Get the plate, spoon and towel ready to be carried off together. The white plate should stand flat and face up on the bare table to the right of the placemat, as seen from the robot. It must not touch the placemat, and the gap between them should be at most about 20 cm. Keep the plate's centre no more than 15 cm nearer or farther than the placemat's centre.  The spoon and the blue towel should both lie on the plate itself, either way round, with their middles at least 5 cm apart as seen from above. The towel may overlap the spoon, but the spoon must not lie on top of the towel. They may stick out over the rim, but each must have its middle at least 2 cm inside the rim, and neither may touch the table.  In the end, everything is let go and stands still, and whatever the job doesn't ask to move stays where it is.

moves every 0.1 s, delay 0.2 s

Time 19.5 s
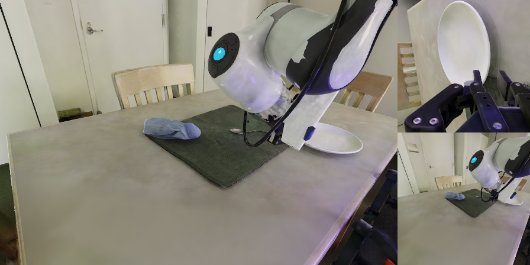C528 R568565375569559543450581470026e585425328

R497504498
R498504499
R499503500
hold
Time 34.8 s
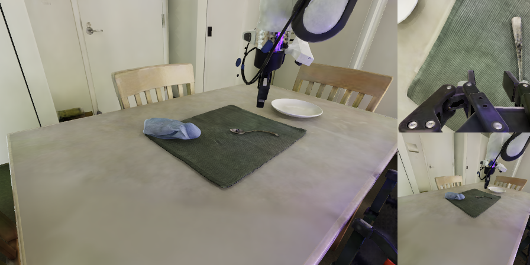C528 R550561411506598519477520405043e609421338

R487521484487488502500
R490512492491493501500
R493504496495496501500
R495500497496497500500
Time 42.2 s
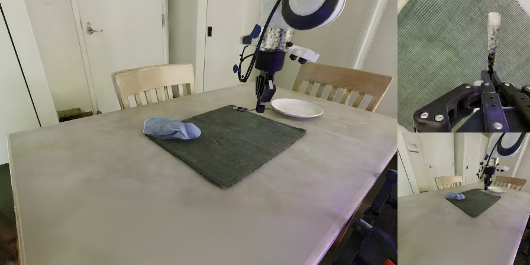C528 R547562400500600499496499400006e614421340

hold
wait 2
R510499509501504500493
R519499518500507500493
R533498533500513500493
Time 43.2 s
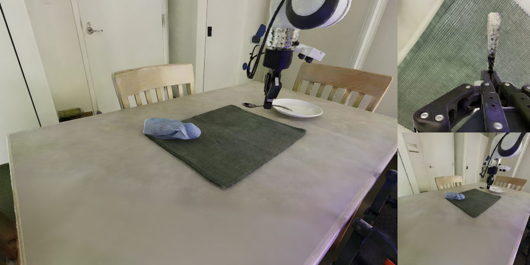C528 R558562410500600500483500401006e617421341

R555500560500525500493
R554501560500526501493
R553503561499526501493
R553504562499526501493
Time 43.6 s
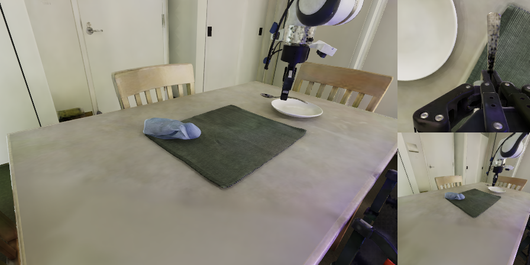C528 R577560428500600500460500408006e622424345

R552505563499527501493
R549510562499526500493
R547514560499525500493
R533526546500519500493
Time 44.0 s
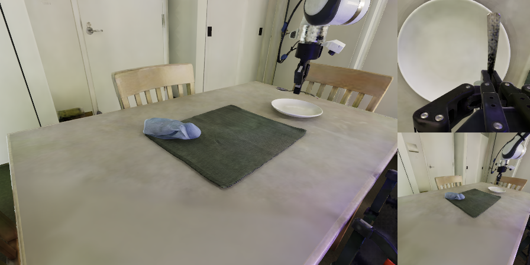C528 R596560446500600500438500421006e627430351

R521537534500514501493
R507542519500509501493
R500541511500505501493
R496532509501503500493
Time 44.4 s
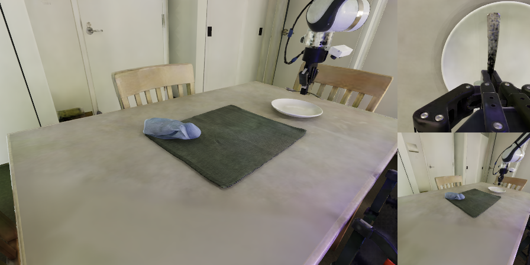C528 R608566458500600499426500433006e629438359

R496523508502503500493
R497513508502502499493
R499506508503502499493
R500502507503502499493
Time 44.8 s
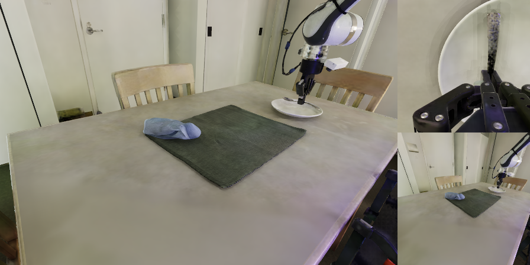C528 R608576459499600497424497435006e630445363

R500501506503502498493
R500502505502502498493
R500502504502502498493
R499502503
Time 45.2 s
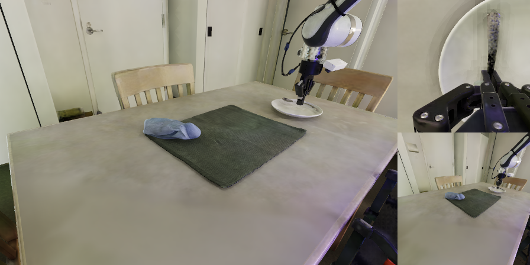C528 R608576460499600498424497435006e630446364

R500502503
R501502501
R502501501
hold
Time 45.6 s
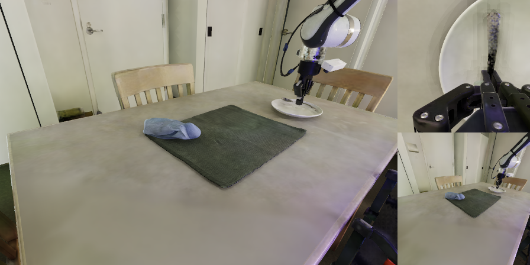C528 R607577461500600499423499436006e629446364

hold
hold
hold
hold
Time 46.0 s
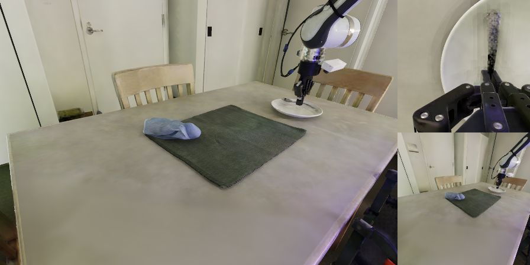C528 R608577461500600499423500436006e629446364

R500500499500500501523
R500499499500500501523
R500499499500500501522
R500500499500500501512
R500486499
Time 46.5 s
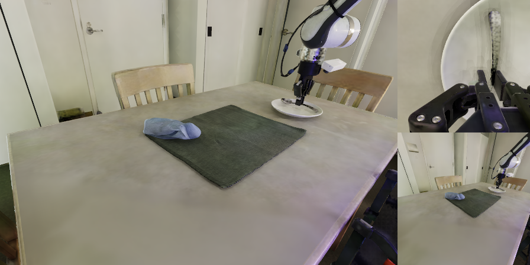C528 R608577461500600500423500436021e629446364

R499473499
R494454496
R490437491499499501500
R470438476498497500506
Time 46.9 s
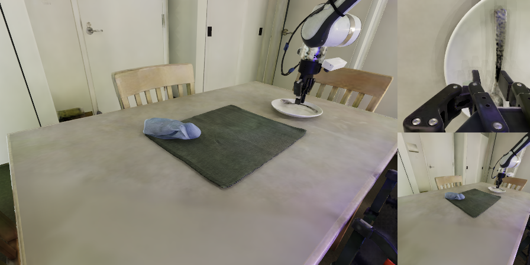C528 R608574462500600501423501436029e629445363

R452446463497495501506
R434466448497494501511
R425483440496494500505
R422494437496494499510
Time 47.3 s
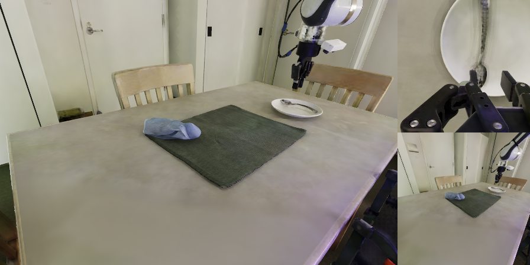C528 R599559462500600503425502433036e626437358

R422497438497494500505
R425497442499494500512
R427495445500494500506
R429495446500494499511
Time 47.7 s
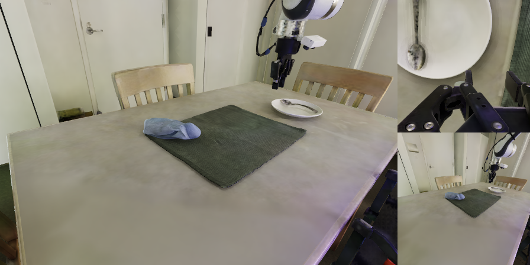C528 R573557447500600500431500428047e618432353

R429495448500493499505
R429495449500493499511
R429495451501493499506
R429496452501493499511
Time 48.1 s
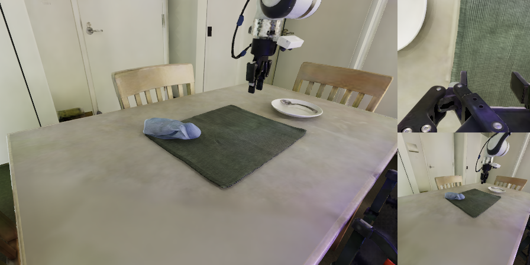C528 R548557433499600499436499423058e609431350

R428497453501493499506
R427498455500493499510
R425499457500493499506
R424503459499493498510
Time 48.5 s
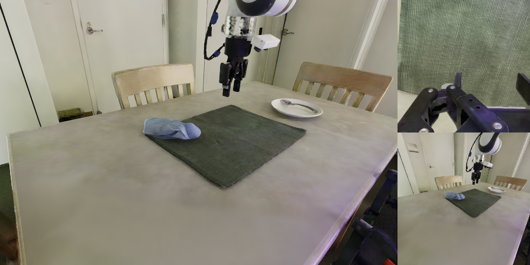C528 R525556418499600500442499418071e600431347

R424505460499493498506
R430509464499494498508
R436511469499495498500
R452512478499496498505
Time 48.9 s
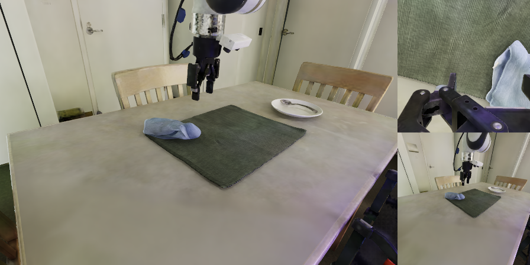C528 R501556404498600501449500414082e590435345

R464512485499497498500
R481509494499499498500
R492505499
R499502502499500497500
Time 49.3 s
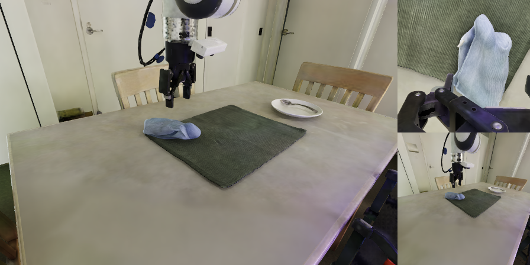C528 R485559396498600501453499412088e582441345

R501500501499500497500
hold
hold
R500500498
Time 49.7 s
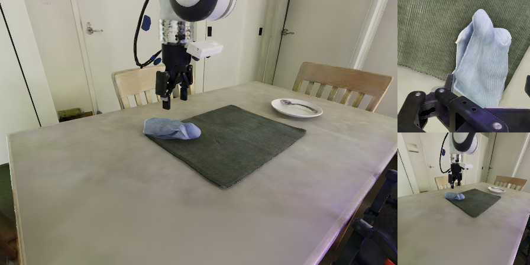C528 R484560397499600500453499412088e580443345

R500500498
hold
hold
hold
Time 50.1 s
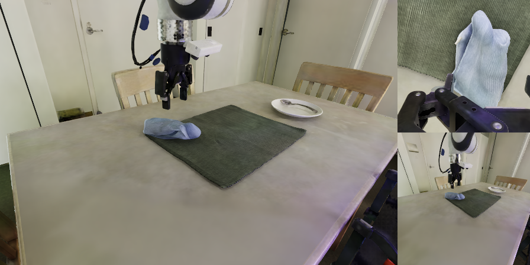C528 R484560396500600499453500412088e580443345

hold
R505512500
R510523499500498500500
R512535499
R511543499
R507544499
